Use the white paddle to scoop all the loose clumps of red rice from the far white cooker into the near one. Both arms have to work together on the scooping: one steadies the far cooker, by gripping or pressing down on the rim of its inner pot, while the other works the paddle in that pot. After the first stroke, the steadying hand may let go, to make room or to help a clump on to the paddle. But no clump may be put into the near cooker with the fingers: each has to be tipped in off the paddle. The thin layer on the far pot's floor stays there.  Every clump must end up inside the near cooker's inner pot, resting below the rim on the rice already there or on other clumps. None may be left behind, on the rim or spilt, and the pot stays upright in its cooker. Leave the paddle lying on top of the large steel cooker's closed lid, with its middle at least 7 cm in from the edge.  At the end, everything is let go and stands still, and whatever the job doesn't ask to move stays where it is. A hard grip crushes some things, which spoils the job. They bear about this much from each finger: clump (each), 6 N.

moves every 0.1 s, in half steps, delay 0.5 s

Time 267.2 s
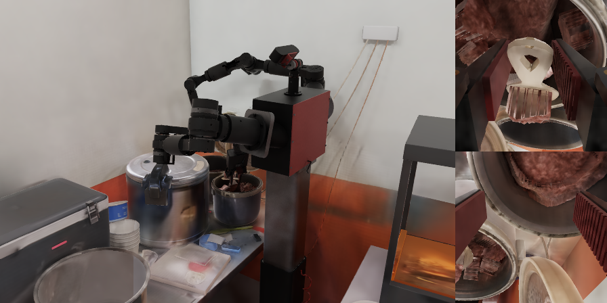C521 R473695767525597497531495595065e524574760 L507710697495587549405511471031e435627625

R500500510502506502500 L515510479479504494490
R499502504 L508504489489500496490
R500510508502508502500 L507502495484502497490
R503520515503514505500 L507502495475504495490
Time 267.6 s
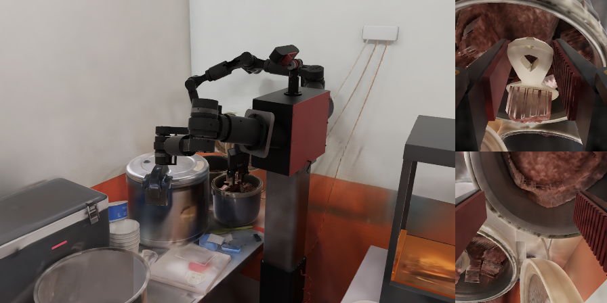C521 R474695767524597497533494594065e525573760 L509711692498590543405511472031e435628625

R503516515503510505500 L507500497481500494490
R505518513501510504500 L504496503486498497490
R503522513503512507500 L502498502486500497490
R505526515503514507500 L501494504486500497490
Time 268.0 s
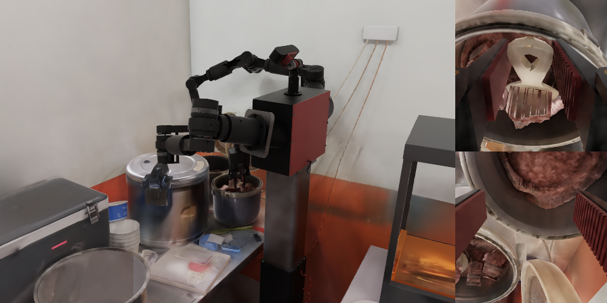C521 R473695769523597497537494593065e525573762 L512713688502595531404510474031e437627626

R503524515503514505500 L501494504486500497490
R503520513501512504500 L501496504490500498490
R504520511501510504500 L502496502492498498490
R505524515503512505500 L502496502492500498490e508478512
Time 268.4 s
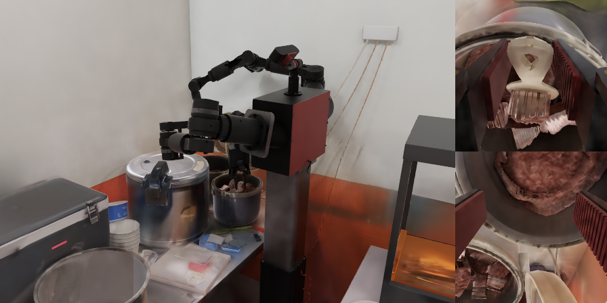C521 R474699771519598498545493589065e527572764 L513713688505598518404510474031e440624629

R503526515503514507500 L500496502494500499490e508474512
R505526513503514507500 L497494504494500499490
R506522511503512505500 L500496502494500499490
R504522511503512505500 L500496500
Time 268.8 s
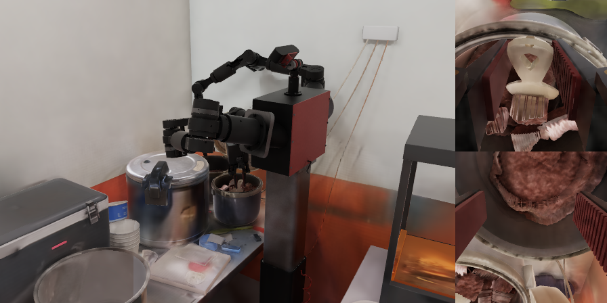C521 R474704774515599498553493585065e528571766 L513712689507599509404509473031e442622631

R503524513503512505500 L501492496
R503526513503512505500 L501492496
R503528513503514507500 L501492496e499480504
R504522511501512504500 L501492496e499478506
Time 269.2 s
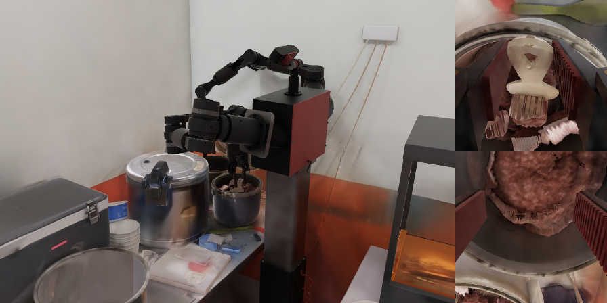C521 R474709777511599499561494579065e530571769 L513711689508600505404509473032e444619633

R504522509501512504500 L499488496
R501522506503512505500 L500488492
R501522506503510505500 L502486492
R501520504503510505500 L502488492
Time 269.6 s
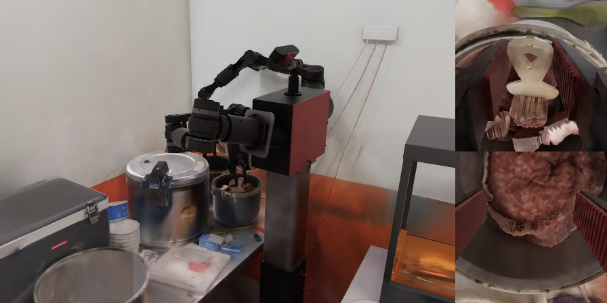C521 R474714779508600501568494573065e530572770 L514710688509600504404509473032e444618633

R501518504501510504500 L501488494
R501516504501508504500 L499490494e499482504
R502512502502508502500 L501492496e499480504
R502512502502506502500 L499492496
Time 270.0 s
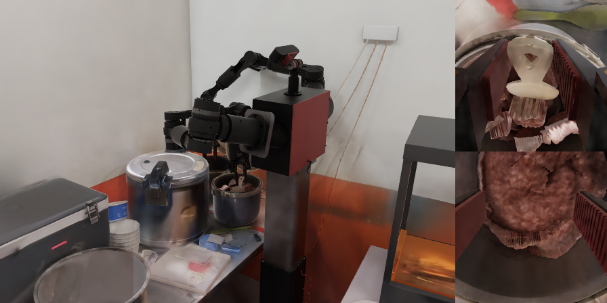C521 R475718782505600502574495567065e530573771 L514708687509600504404509474032e443615634

R499512504499506504500 L501492496
R500510502499506504500 L501492496
R500510500500506502500 L501494496
R500510500500506502500 L499494496
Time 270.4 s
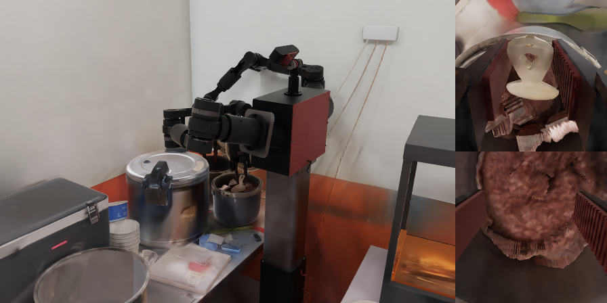C521 R474722783502600504578496562065e530573771 L514706686509600504404510474032e442613634

R500510502502506502500 L499494496
R500508502 L500494498
R500506500500504502500 L500496498e502486502
R500506500 L500496498e502484502
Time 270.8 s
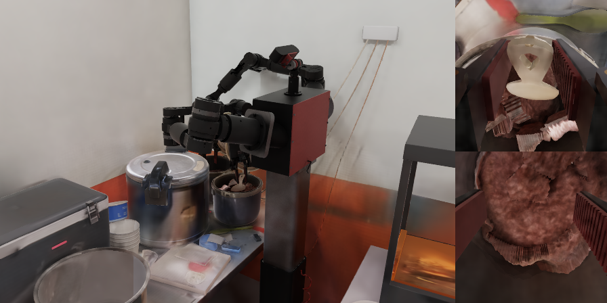C521 R474724783500600504581497559065e530574771 L514704685509600504404509474032e442611634

R502506500499504504500 L498496498
R502504500
R502504500 L498498498
R500504502500504502500 L500496498
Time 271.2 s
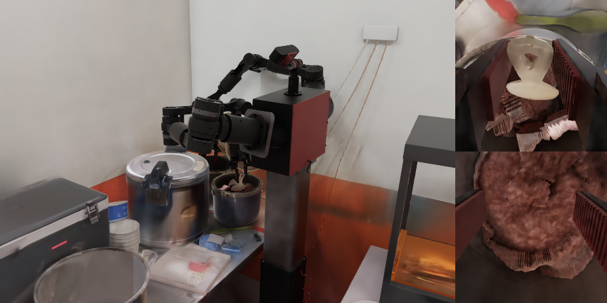C521 R474725784499600505583498556065e530575771 L515703684509600504404509474032e442611634

R498504502
R500504500500504502500 L500498498
R500506500 L498498498
R500504500500504502500 L500496498e502486502
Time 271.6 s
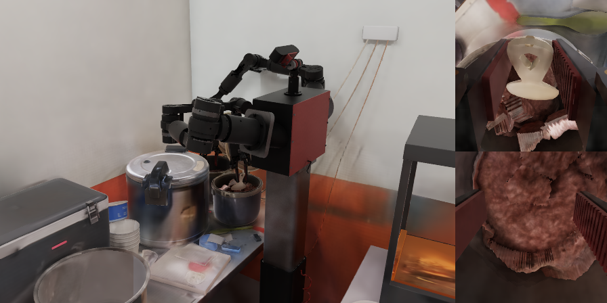C521 R474727783498600504583499555065e530575772 L515702684509600504404509474032e441609634

R500504500 L500496498e502484502
R500504500 L498496498
R500504502502502502500
hold
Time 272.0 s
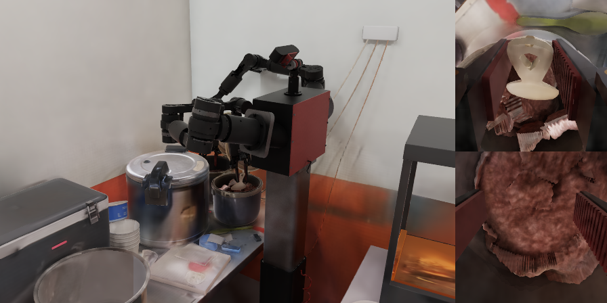C521 R474728784497600505585500553065e530576772 L515702684509600504404509474032e441608634

hold
hold
hold
hold
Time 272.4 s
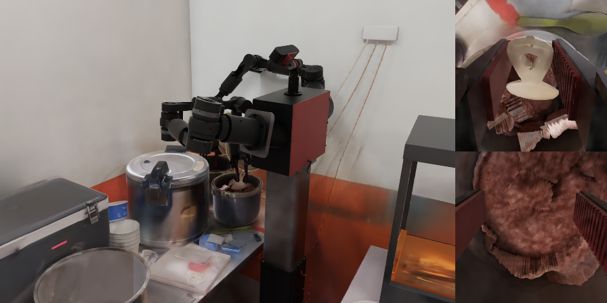C521 R474729784497600505586500552065e530576772 L515701683509600504404509474032e441607634

hold
hold
hold
R500512498500500500491 L496502507510498502490
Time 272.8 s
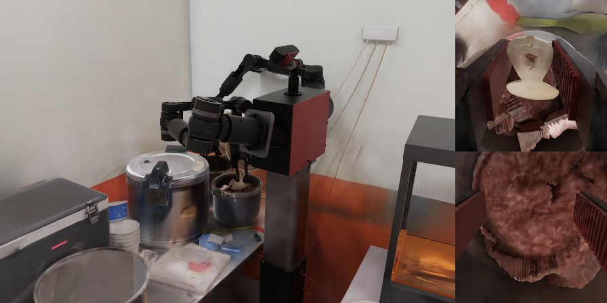C521 R474729784496600505586501551065e530576772 L515701683509600504404509474032e441606634

R501524496500500500491 L493506515520498504490
R501528496500500500493 L490508516523500507490
R501530496 L491508514525498505490
R498530498 L491508514527498506490
R500526498 L491508512523500505490
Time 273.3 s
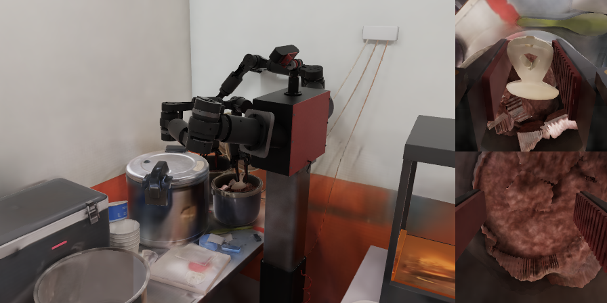C521 R474729784496600505586501551065e530576772 L515701683509600505404510473032e440606634

R501524496 L490508516525500507490
R501526496 L485510521529498508490
R500520498 L491508514522500505490e494532491
R500512500 L491508512512500502490e494532491
